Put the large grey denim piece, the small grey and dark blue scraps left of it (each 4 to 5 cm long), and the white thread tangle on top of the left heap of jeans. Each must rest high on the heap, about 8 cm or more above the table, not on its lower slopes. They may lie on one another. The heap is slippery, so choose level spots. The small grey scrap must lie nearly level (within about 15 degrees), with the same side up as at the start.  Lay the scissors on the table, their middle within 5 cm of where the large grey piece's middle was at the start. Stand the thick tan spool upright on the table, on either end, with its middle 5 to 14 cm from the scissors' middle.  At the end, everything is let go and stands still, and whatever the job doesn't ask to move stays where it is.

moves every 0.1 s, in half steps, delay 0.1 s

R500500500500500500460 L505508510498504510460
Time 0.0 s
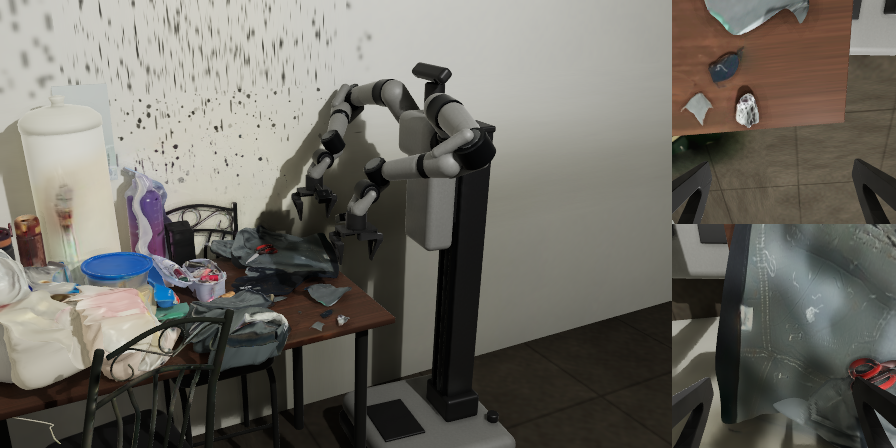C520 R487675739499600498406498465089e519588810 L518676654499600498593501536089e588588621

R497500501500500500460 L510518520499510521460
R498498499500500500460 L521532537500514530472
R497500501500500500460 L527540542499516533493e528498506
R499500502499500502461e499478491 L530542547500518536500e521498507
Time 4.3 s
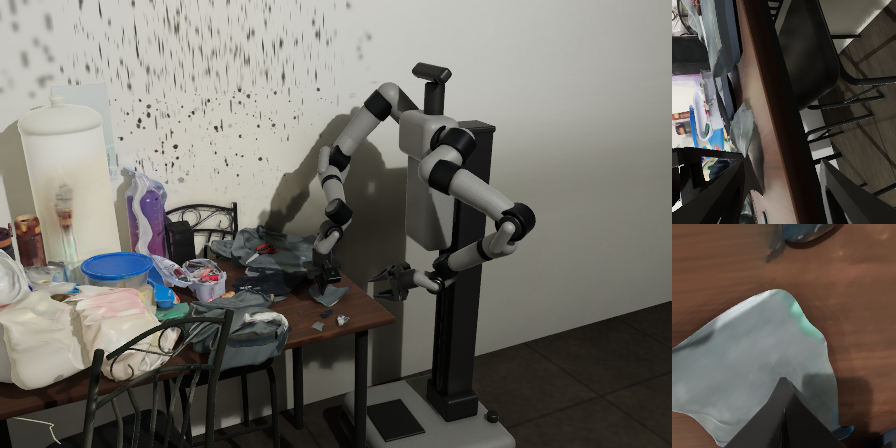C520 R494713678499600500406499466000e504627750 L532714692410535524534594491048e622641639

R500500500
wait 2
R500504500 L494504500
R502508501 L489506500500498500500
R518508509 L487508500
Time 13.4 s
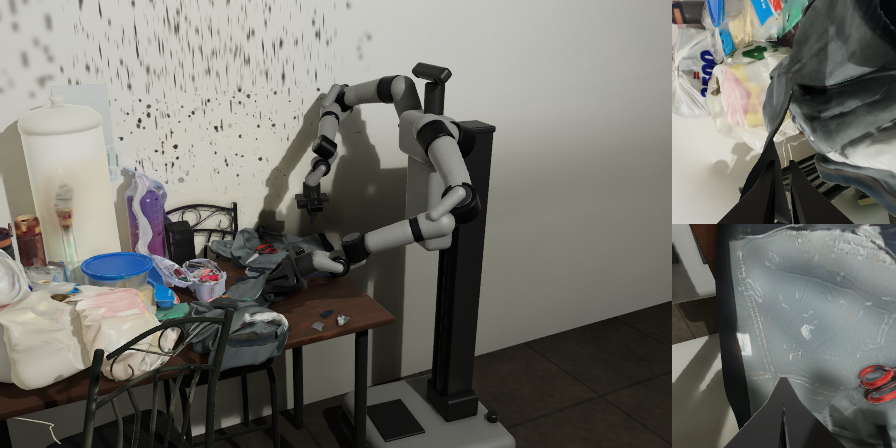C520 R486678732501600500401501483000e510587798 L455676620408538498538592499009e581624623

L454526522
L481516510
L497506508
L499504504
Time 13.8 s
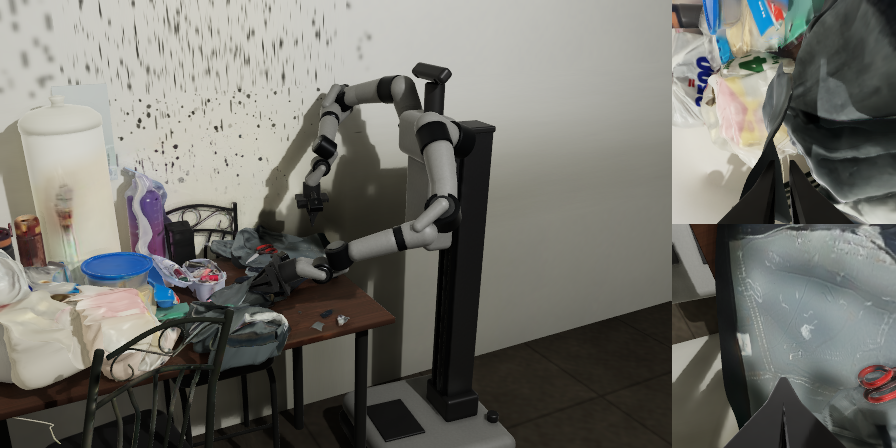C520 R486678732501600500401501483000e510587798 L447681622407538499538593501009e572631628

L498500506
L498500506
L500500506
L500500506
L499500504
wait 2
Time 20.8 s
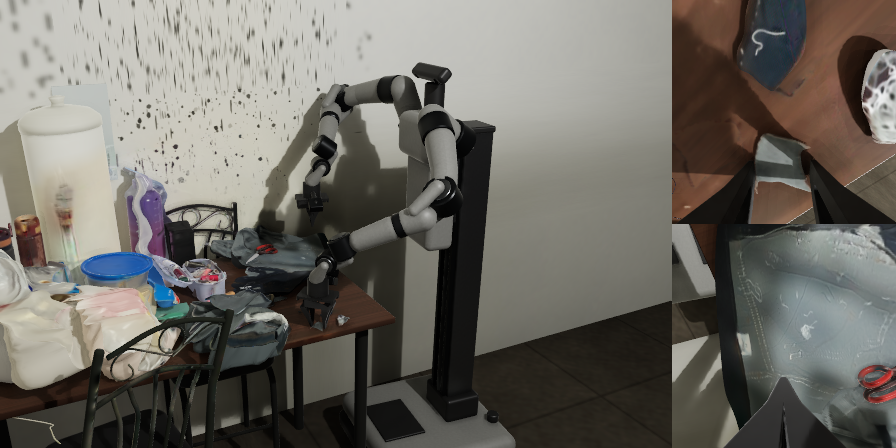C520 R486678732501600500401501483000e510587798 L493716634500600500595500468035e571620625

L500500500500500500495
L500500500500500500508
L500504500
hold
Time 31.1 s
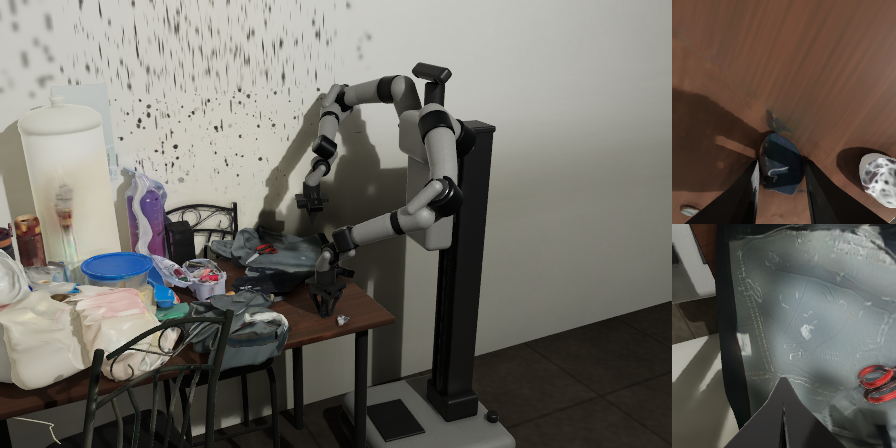C520 R486678732501600500401501483000e510586798 L498716653499600500578500438029e571619626

L500500500500500500495
L502500501500500500495
L502502501500500500495
L503502499500500500508
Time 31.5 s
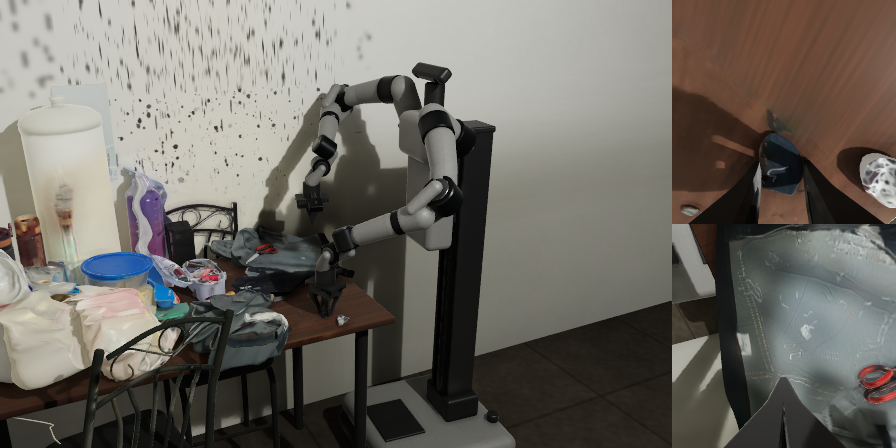C520 R486678732501600500401501483000e510586798 L498716653499600500578500438027e571619626

L501500498
hold
hold
L496470499499494502500
L491438497501488504500
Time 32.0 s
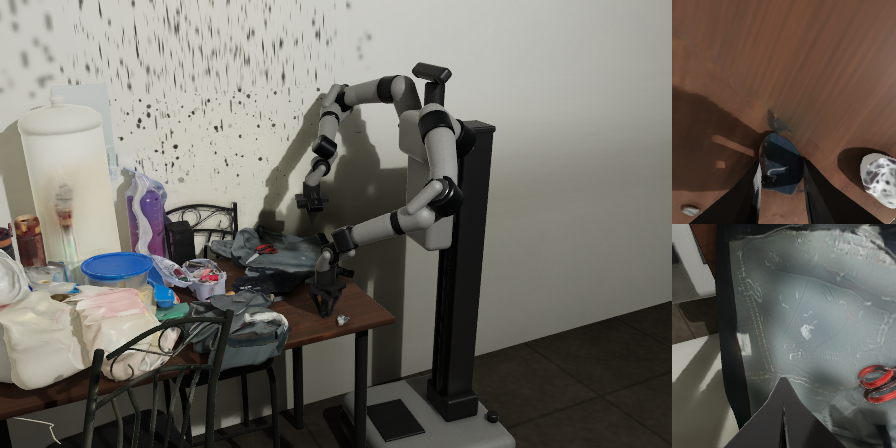C520 R486678732501600500401501483000e510586798 L497715653499600500579501438027e571618625

L482398491500482506500
L477378477497476509500
L468370471496472511500
L460370469498470512500
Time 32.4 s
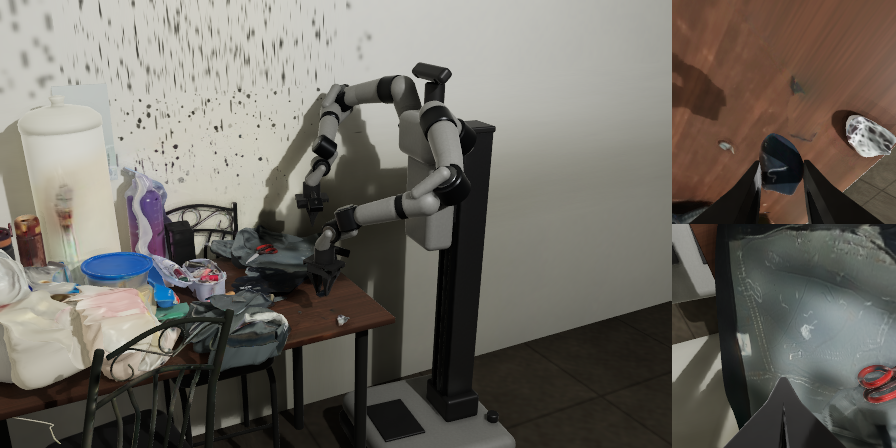C520 R486678732501600500401501483000e510586798 L495697653494600501586505449027e574610622

L435400449497466514500
L414428433498462516500
L401464420499460515500
L399482432502464513500
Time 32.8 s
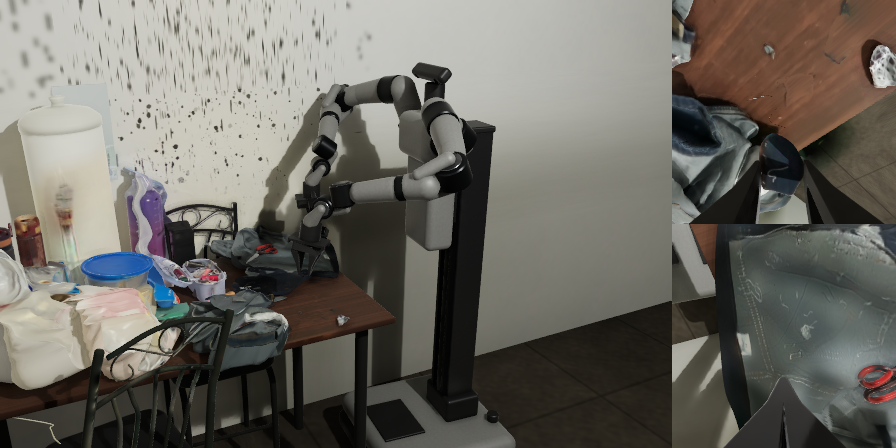C520 R486678732501600500401501483000e510586798 L481679641484599496595514472027e574603622

L394488434502464513500
L393488436502464513500
L394490434501464515500
L395490437503464516500
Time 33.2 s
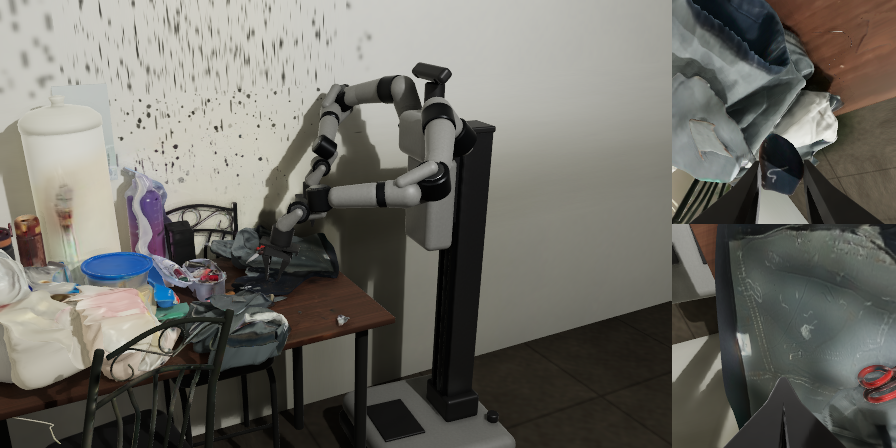C520 R486678732501600500401501483000e510586798 L461677626476597490597523497027e562610626

L411504453504472512500
L428518470503480510500
L452524491502494505500
L471524504
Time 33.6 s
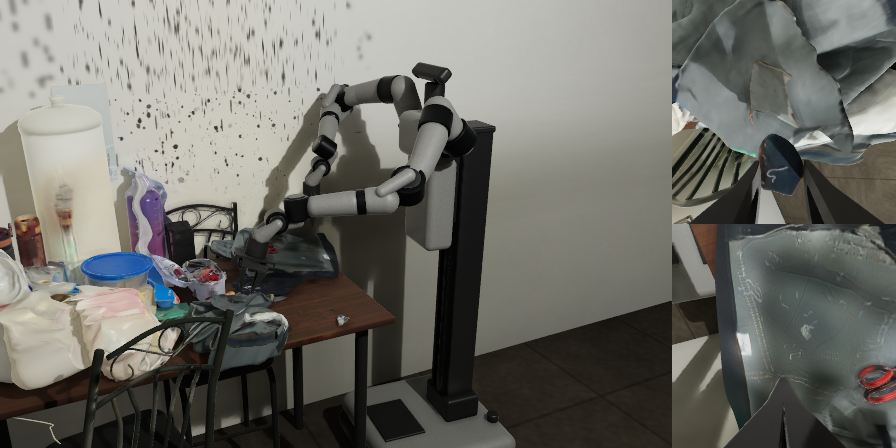C520 R486678732501600500401501483000e510586798 L446681615473595486594530516027e549615634

L483516505
L489510500
L493502502
L496498501
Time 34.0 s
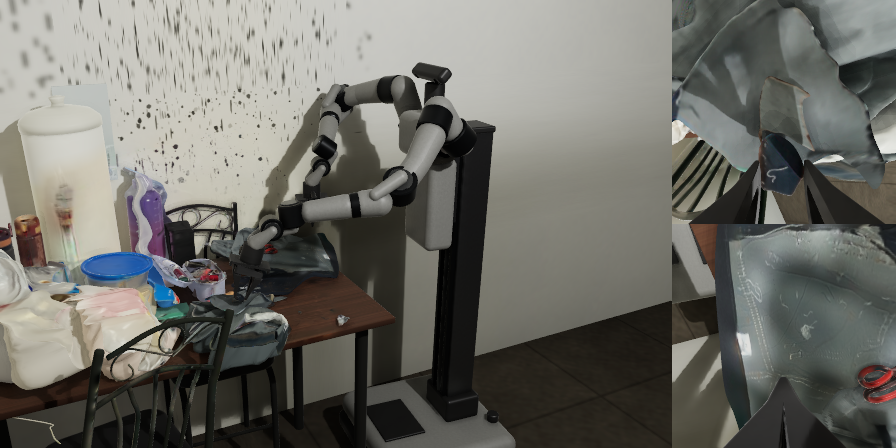C520 R486678732501600500401501483000e510586798 L444684615472595486594530516027e545617638

L496496501
L496496501
L498496499
L498496499
hold
L498496499
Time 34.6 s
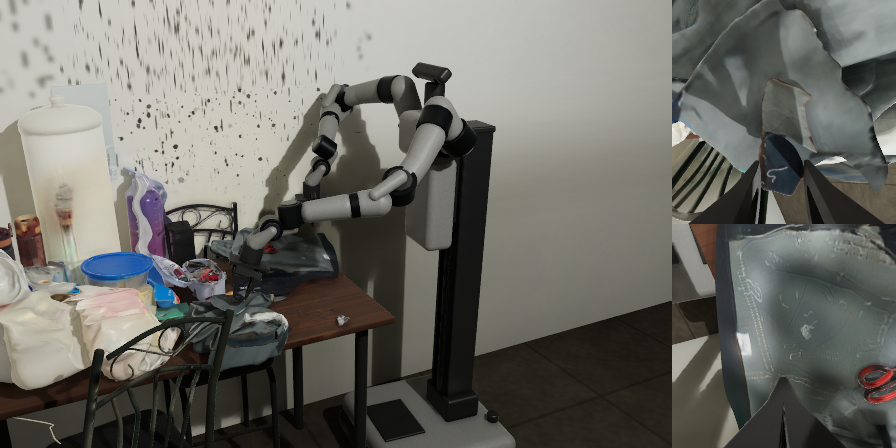C520 R486678732501600500401501483000e510586798 L443684615472595487594530515027e545617638

hold
hold
hold
L500500500500500500520
L500500500500500500520
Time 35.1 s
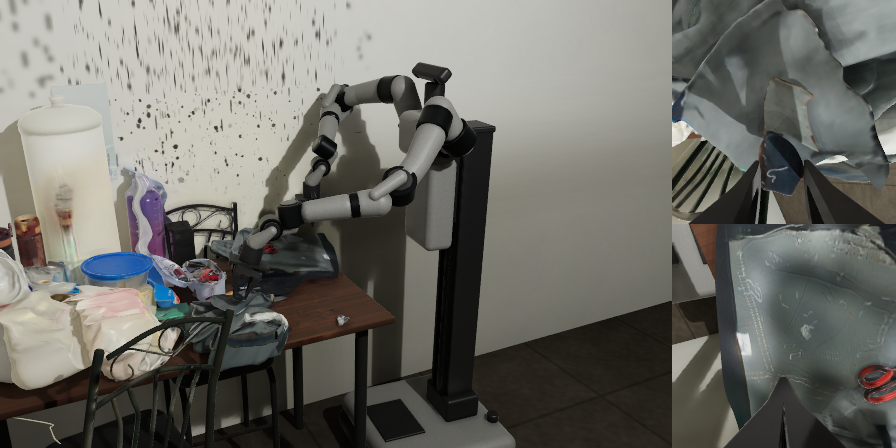C520 R486678732501600500401501483000e510586798 L443684615471595487594530515030e545617638

L500500500500500500514
hold
hold
hold
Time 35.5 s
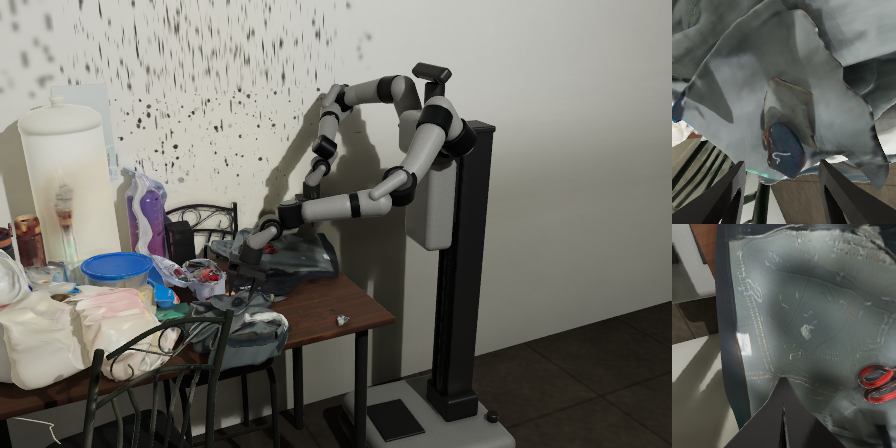C520 R486678732501600500401501483000e510586798 L443684615471595487594530515046e546616637

hold
L520476509
L542452519
L590466526502498490500
L629498521502496482500
L647516530505498481500
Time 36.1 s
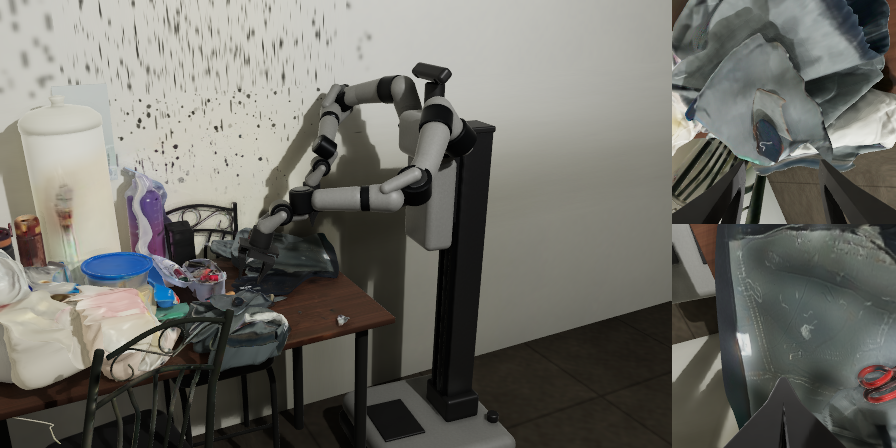C520 R486678732501600500401501483000e510586798 L452675622471595489594530514046e556613630

L653524536506498479500
L651518535505498481500
L647512536505498481500
L646514538505496481500
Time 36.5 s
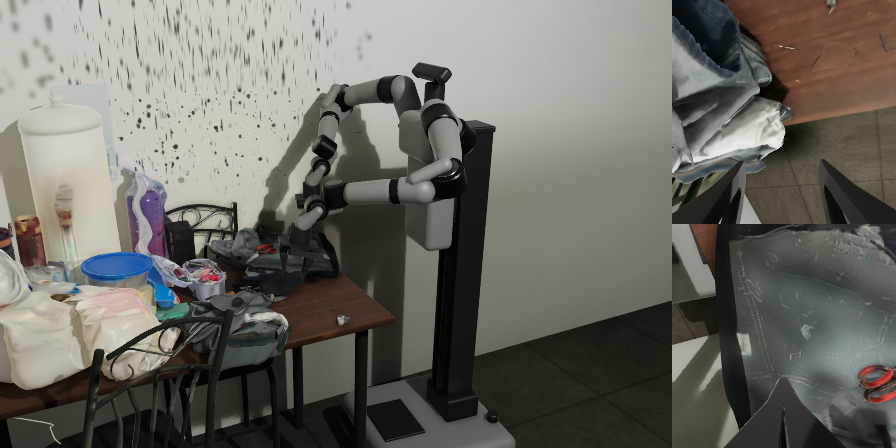C520 R486678732501600500401501483000e510586798 L480677632483598494597518514046e574605621

L643514539506496483500
L620552533506498483500
L598592523504498482500
L560622511504496484500
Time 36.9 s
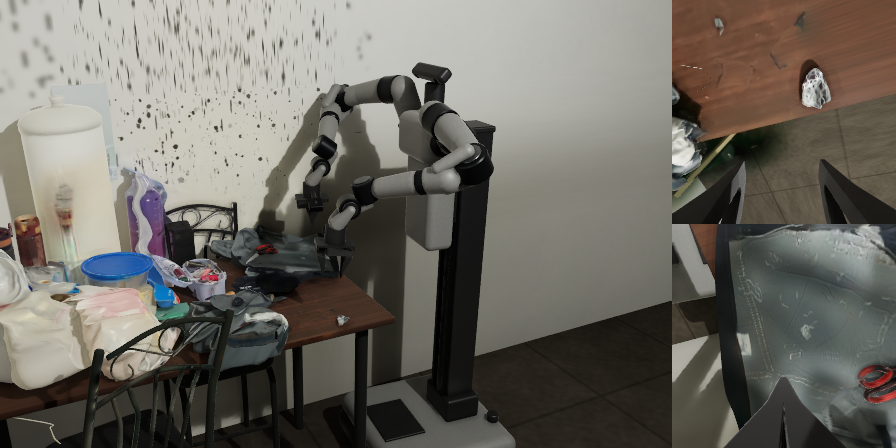C520 R486678732501600500401501483000e510586798 L504683639493600497599507515046e586599619

L527622508504498489500
L504590501
L500560511
L499528508e488512504
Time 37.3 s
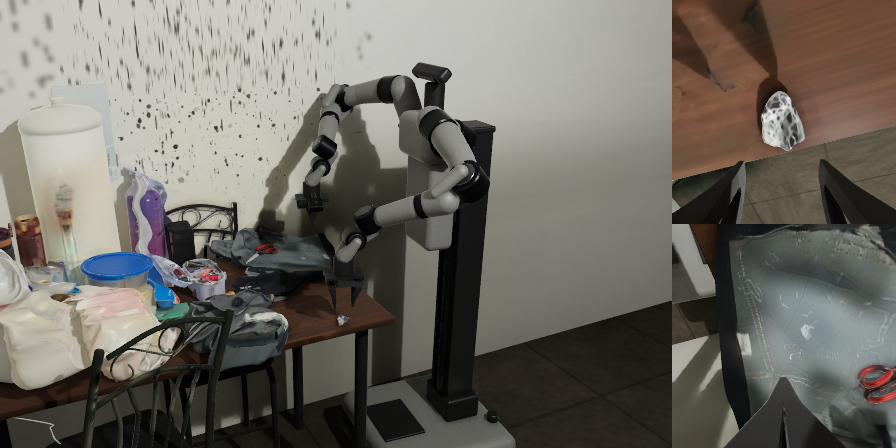C520 R486678732501600500401501483000e510586798 L510704640501600499599500517046e585608620

L499510504e491498501
hold
hold
L503504503
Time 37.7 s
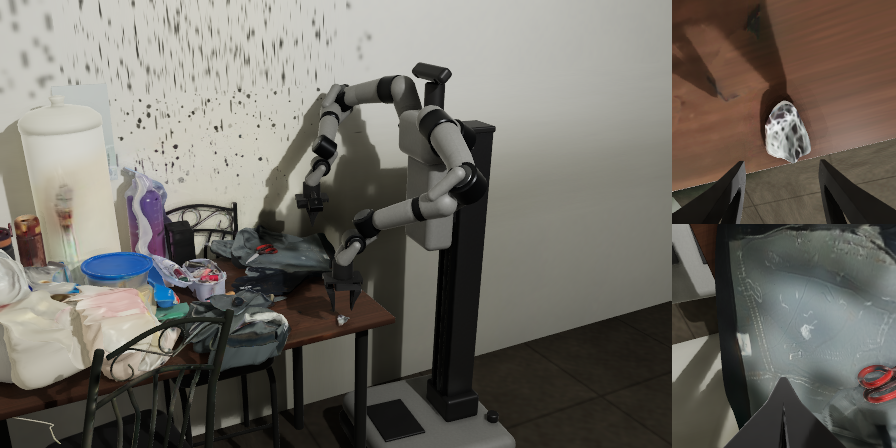C520 R486678732501600500401501483000e510586798 L509706640500600499599501516046e583610621

L503504503
L504502501
hold
hold
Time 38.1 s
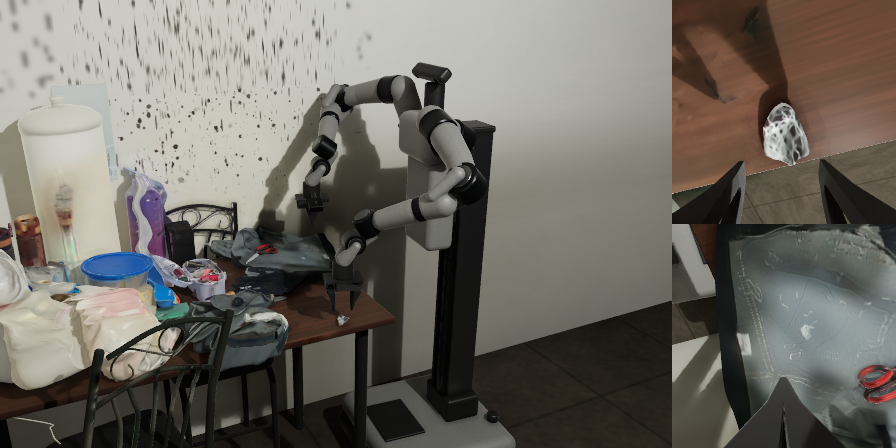C520 R486678732501600500401501483000e510586798 L510706640500600499599500516046e583610621

hold
L499508502501498498500
L498516506
L497526509503496499500
L496532511
L501536504
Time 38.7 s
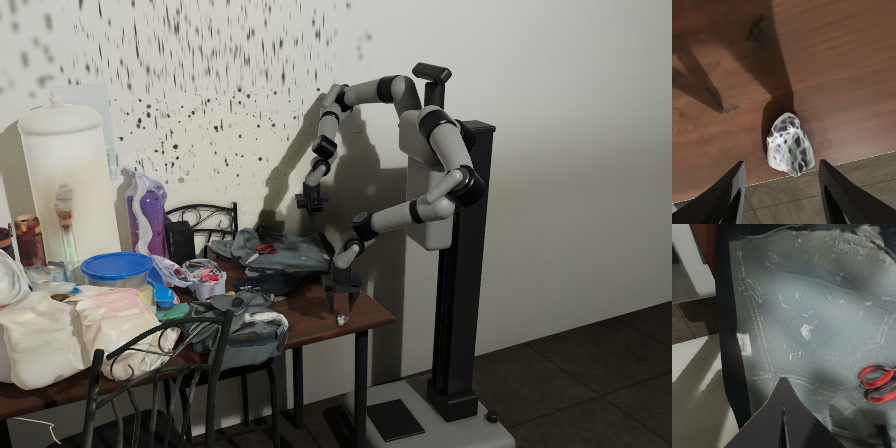C520 R486678732501600500401501483000e510586798 L509709641500600500599500517046e582612621

L499534502
L498524499
L498516499
L496504501
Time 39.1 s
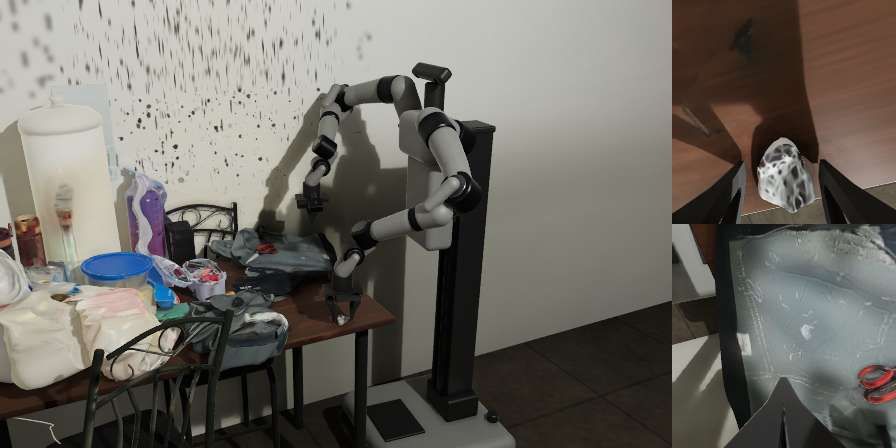C520 R486678732501600500401501483000e510586798 L510715642501600501598498518046e581616622

L497502497
L497500497
L495500496
L495500496
L496500499
L498500499
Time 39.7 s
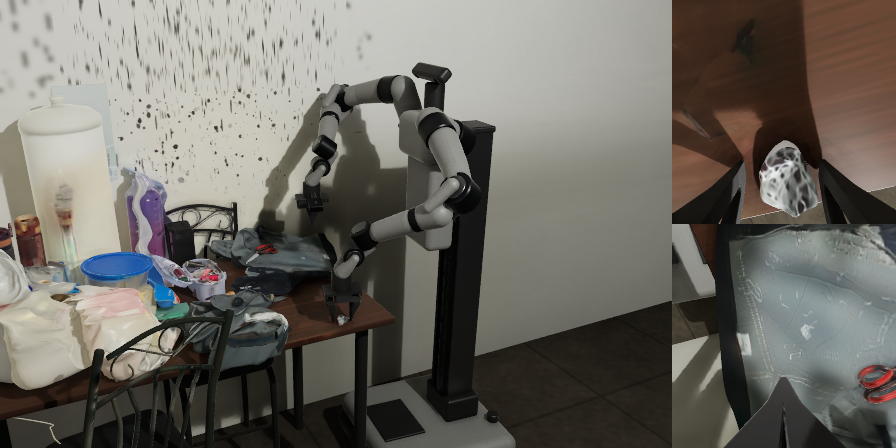C520 R486678732501600500401501483000e510586798 L509715642501600500598499518046e581616622

hold
L498498499500498500495
L498498499500500500495
L500500500500500500492
L500500500500500500492
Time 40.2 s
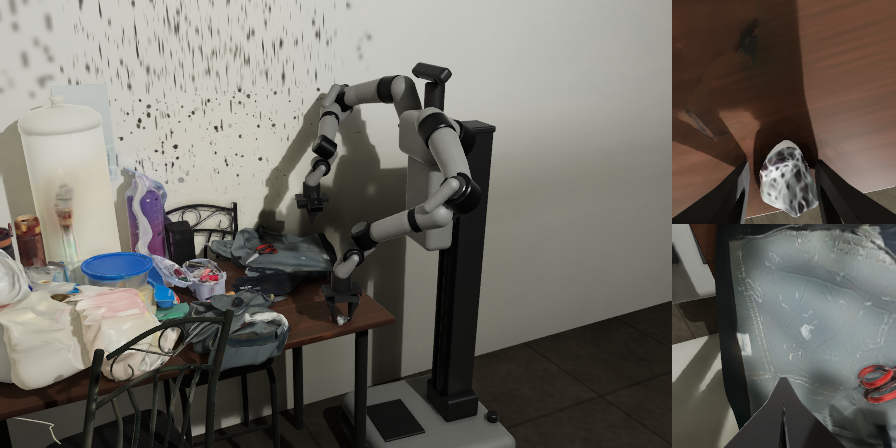C520 R486678732501600500401501483000e510586798 L509715642501600500598499518041e581616622

L500500500500500500492
L500500500500500500492
L502500501500500500492
L500500500500500500492
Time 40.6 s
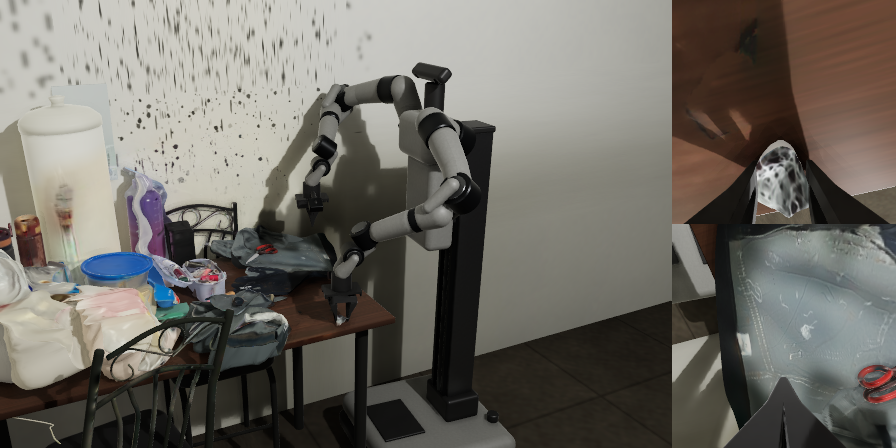C520 R486678732501600500401501483000e510586798 L509715642501600500598499518028e581616622

L501500498500500500492
L503500499500500500492
L500500500500500500495
L500500500500500500495
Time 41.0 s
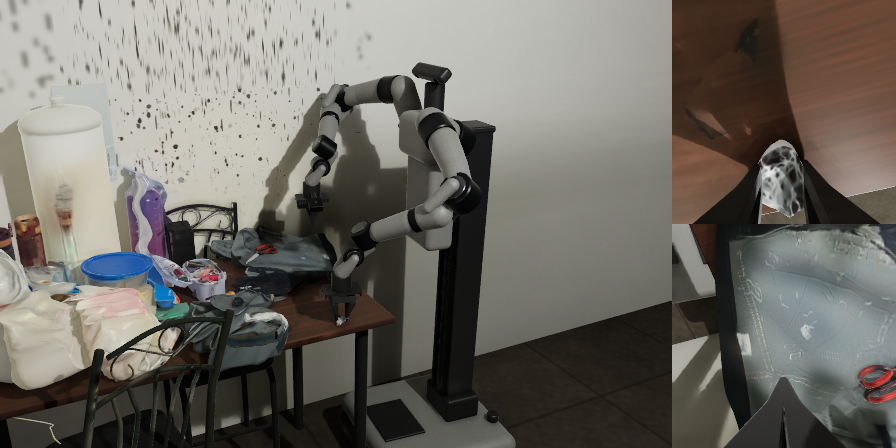C520 R486678732501600500401501483000e510586798 L509715642501600500598499518024e581616622

L500500500500500500506
hold
hold
hold
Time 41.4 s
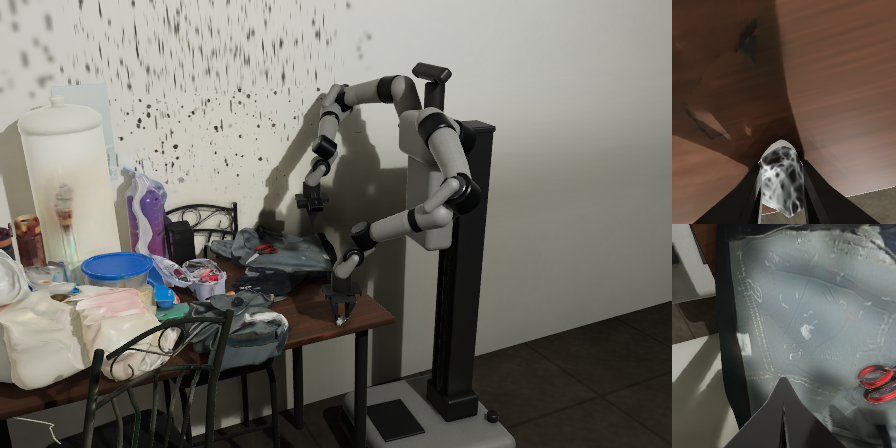C520 R486678732501600500401501483000e510586798 L509715642501600500598499518024e581616622

L492468497499500504500
L486436493497500508500
L474392489494500511500
L471370475491498512500
L456366474490498516500
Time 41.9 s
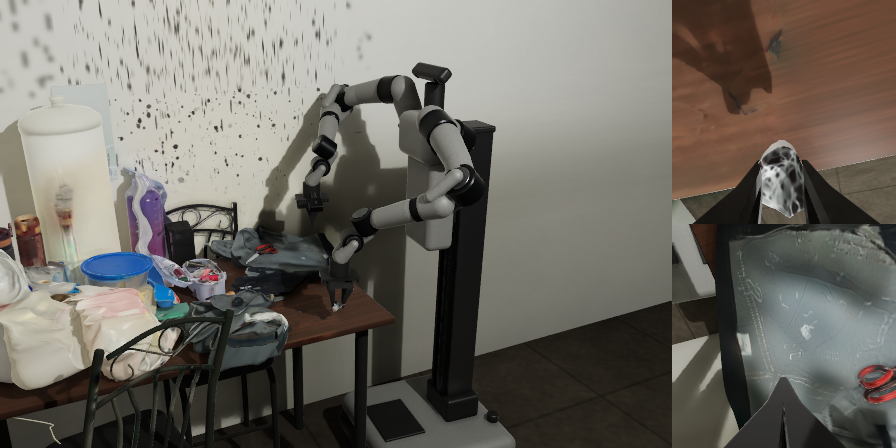C520 R486678732501600500401501483000e510586798 L505702642495600499598505517024e582609621

L443374469489498517500
L416414463489498517500
L389448460489500517500
L369476461491500518500
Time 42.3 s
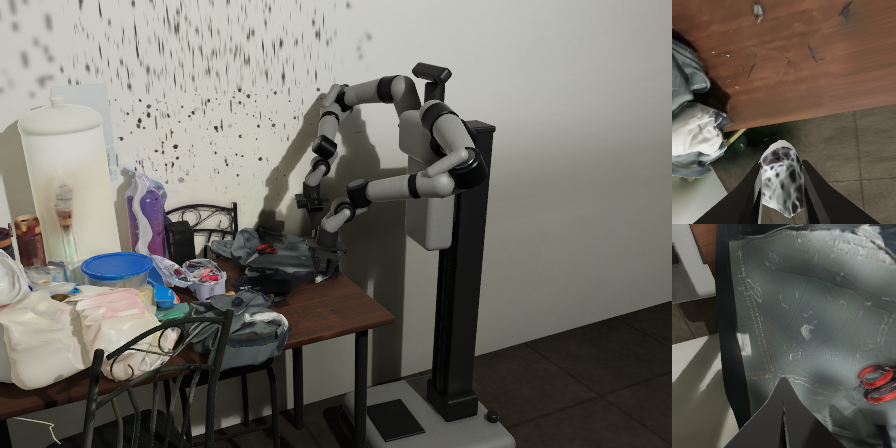C520 R486678732501600500401501483000e510586798 L491680634482598491597519518024e581601620

L368488476494504517500
L367490473493502519500
L368490471494502517500
L365488474493502519500
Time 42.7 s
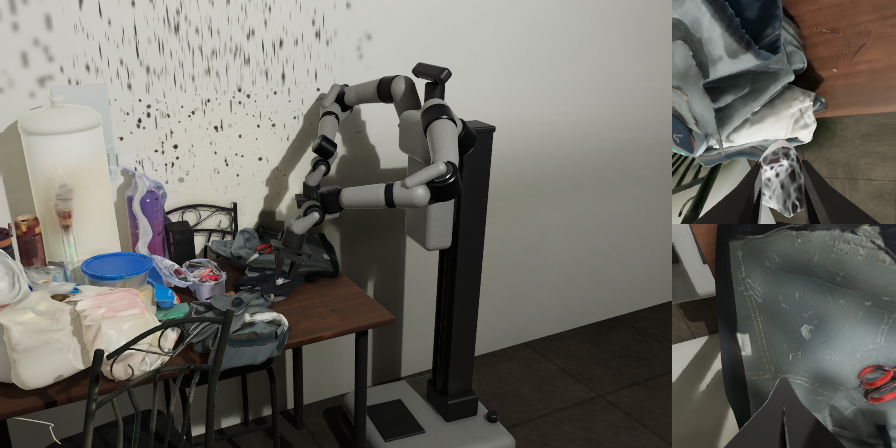C520 R486678732501600500401501483000e510586798 L466679625471595485594531517024e568610624

L362484476493502521500
L381498482494504517500
L402514488496504511500
L441528500500502506500
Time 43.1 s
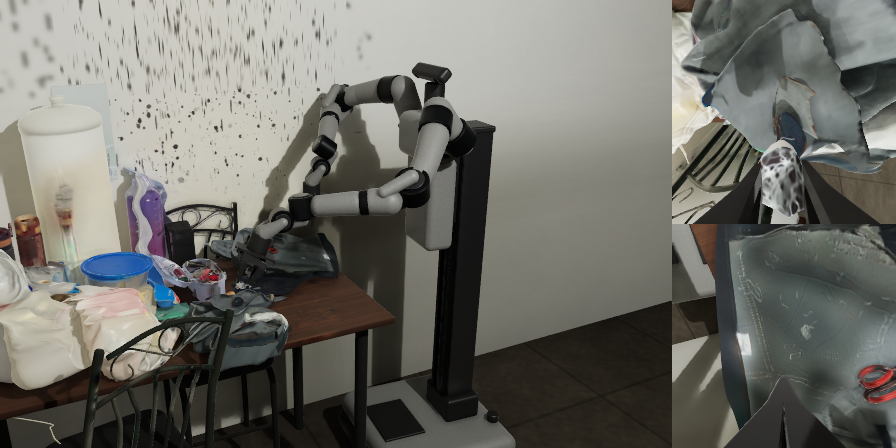C520 R486678732501600500401501483000e510586798 L442678617460590480589543514024e552616633

L469530508
L483520511
L492516499
L495508502
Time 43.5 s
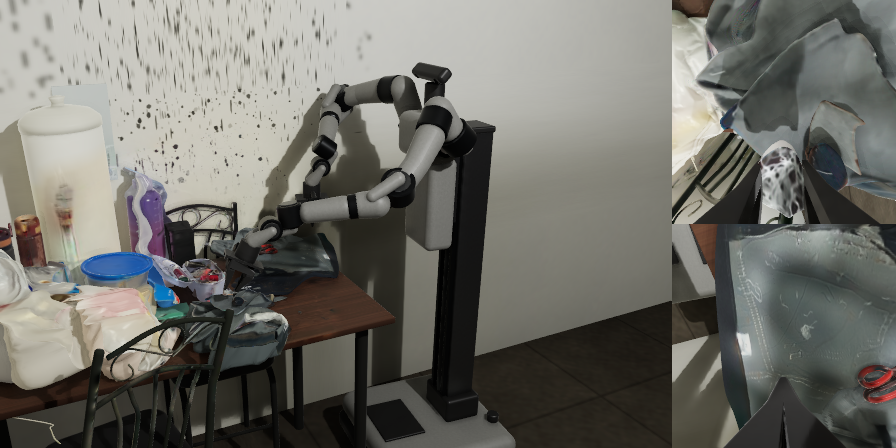C520 R486678732501600500401501483000e510586798 L436683617458589480588545514024e545618639

L497504503
L497500503
hold
hold
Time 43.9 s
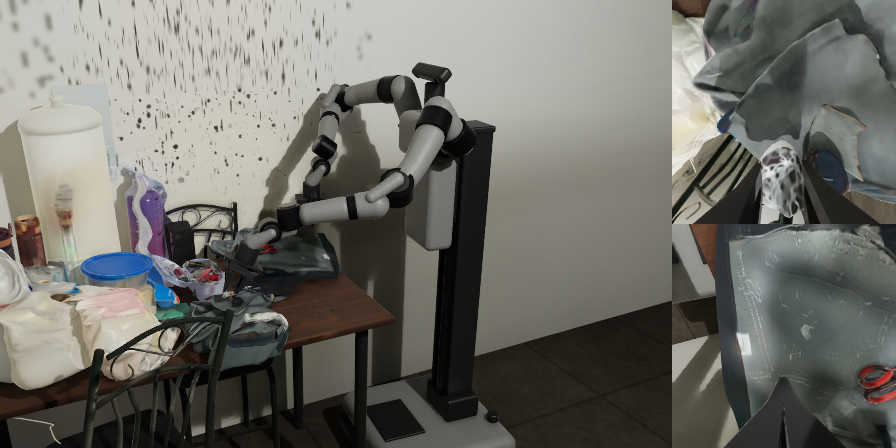C520 R486678732501600500401501483000e510586798 L436683617458589480588545514024e544618640

hold
hold
R500500500500500500540 L499498502500500500514
R500500500500500500540 L500498500500500500514
R500500500500500500532 L500498500500500500510
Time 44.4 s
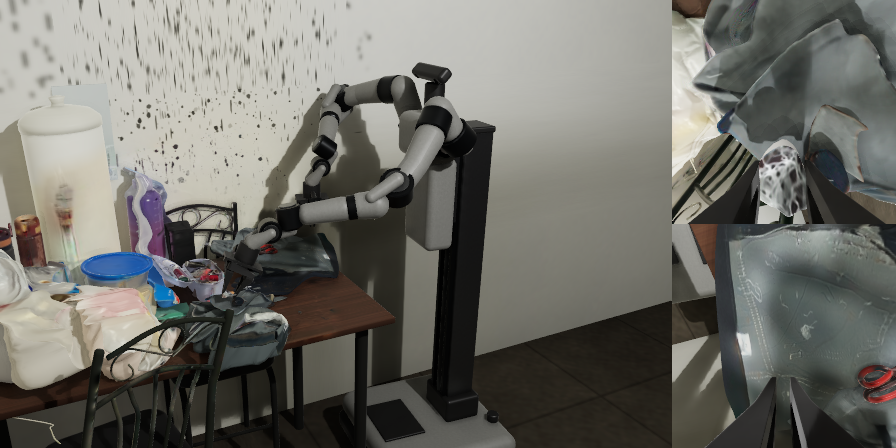C520 R486678732501600500401501483019e510587798 L436683617458589480588545514032e544618640

R500500500502500501511
hold
hold
hold
